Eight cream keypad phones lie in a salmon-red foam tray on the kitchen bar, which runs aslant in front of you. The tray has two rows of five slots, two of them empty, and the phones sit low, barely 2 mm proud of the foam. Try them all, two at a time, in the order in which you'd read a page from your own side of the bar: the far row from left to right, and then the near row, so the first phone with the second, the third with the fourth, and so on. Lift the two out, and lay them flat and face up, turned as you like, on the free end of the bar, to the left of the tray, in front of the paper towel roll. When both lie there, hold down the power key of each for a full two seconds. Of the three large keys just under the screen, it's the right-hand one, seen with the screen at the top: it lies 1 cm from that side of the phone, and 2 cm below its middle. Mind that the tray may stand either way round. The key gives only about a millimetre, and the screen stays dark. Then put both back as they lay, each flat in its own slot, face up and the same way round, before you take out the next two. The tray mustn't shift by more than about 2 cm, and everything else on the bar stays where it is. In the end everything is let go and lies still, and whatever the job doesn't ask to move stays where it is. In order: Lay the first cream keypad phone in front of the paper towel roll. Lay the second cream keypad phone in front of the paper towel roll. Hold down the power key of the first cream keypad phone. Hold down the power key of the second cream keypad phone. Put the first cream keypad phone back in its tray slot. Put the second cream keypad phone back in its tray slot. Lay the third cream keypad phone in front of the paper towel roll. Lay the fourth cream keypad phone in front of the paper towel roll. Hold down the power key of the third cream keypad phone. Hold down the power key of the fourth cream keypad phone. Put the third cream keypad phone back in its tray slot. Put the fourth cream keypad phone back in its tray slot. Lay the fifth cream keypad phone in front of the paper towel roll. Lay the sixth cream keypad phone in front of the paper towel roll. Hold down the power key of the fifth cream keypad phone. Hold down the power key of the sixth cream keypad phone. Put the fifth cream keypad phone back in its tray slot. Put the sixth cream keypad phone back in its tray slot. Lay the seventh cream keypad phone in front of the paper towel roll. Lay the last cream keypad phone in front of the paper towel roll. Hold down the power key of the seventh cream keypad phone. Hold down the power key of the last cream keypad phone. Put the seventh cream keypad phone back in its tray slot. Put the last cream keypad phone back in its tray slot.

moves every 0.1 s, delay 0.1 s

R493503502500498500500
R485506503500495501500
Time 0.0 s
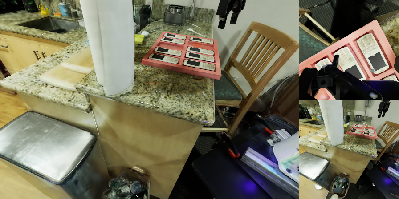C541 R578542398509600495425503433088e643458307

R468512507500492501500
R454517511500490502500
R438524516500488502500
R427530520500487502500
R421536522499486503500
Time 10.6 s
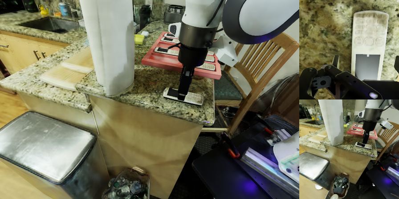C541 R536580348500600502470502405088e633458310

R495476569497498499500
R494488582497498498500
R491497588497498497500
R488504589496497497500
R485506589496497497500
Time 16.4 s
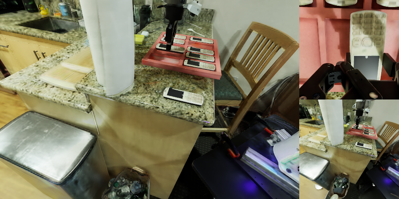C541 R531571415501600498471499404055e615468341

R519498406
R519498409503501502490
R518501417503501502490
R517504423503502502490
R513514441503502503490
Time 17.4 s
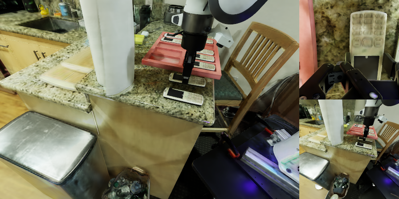C541 R542580366503600499471500404055e631458314

R489512503501501503490
R489507503
R488503503
R488503503
R489503503
R489503503
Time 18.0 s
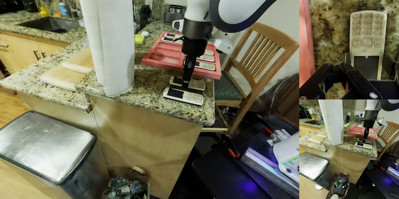C541 R542583366502600500471500404055e631459314

R490503503
R491503502
R492503501
R493503501
R494503501
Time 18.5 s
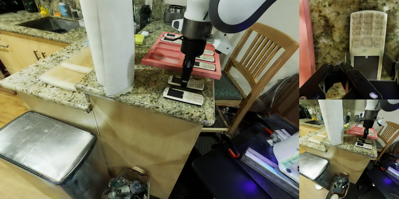C541 R541583366500600500470500405055e630459315

R494503501
R497501500500500500514
R501499499500500500512
R501490499500500500513
R501480498500500500507
R504476481
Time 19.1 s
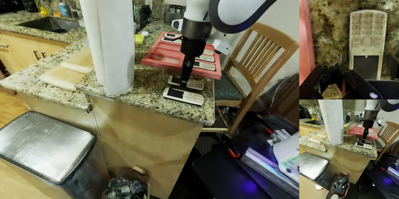C541 R541582366500600501470500405068e631458314

R508474463
R511479453499500499460
R515485451500499499460
R517492461500500499460
R517497472500500499460
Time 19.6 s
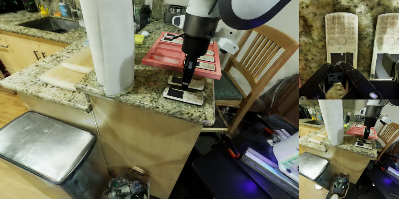C541 R539578355499600500471500404050e635458309

R516499483500500499460
R513500490500500499466
R510498494500501499476
R508497496500501500486
R506496497
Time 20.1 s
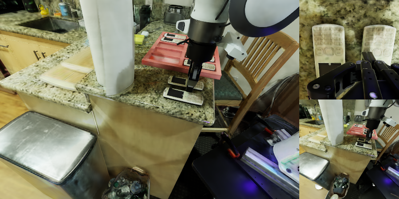C541 R542579350500600500471500404002e638458306

R506495497
R506495497
R506495497
R506495497
R505496498
R504497498
